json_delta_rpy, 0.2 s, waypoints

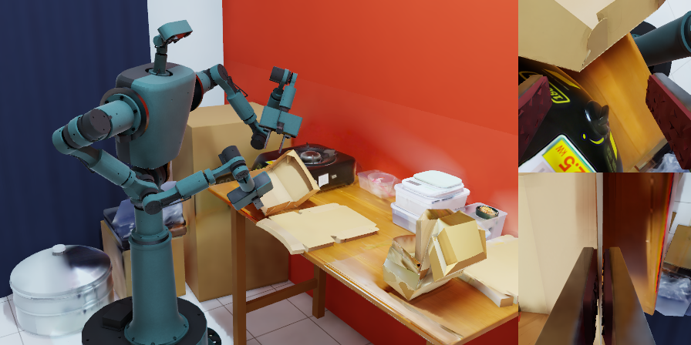R 317 115 58, -9 74 -66, -72 -51 -47, 1. L 306 326 196, -13 -48 -87, -89 -33 32, 50. Camera 962 -1614 843, -32 88 -34, 94 34 0

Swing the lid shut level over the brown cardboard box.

{"right": {"position": {"x": -0.5, "y": -0.1, "z": -0.4}, "rotation": {"roll": -0.1, "pitch": 0.1, "yaw": 0.0}, "grip": 0.00}, "left": {"position": {"x": -8.0, "y": 2.0, "z": -22.1}, "rotation": {"roll": -2.6, "pitch": 1.6, "yaw": 1.4}, "grip": 0.57}}
